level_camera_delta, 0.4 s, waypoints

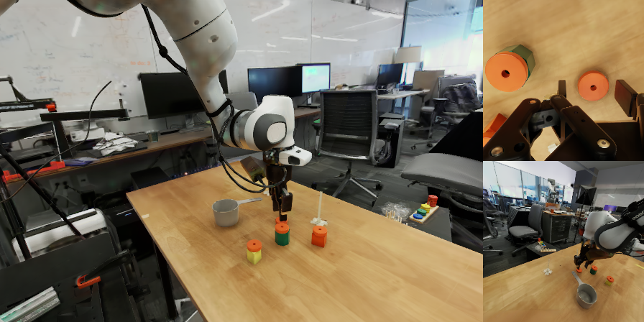R 91 388 638, 0 100 -1, -20 1 98, 56. Camera 429, -2 32 95, 100 6 0

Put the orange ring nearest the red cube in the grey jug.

R505524509501497501499
